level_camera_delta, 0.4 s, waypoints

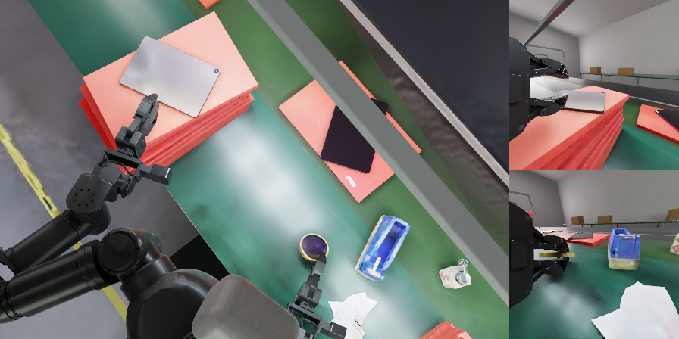R 204 1343 6, 38 44 82, -19 90 -40, 13. L -264 1099 411, 34 26 91, -10 97 -24, 36. Camera 1395, 0 98 20, 100 0 0

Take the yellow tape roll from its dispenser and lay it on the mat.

R500517503500499500515 L499507498497500500499
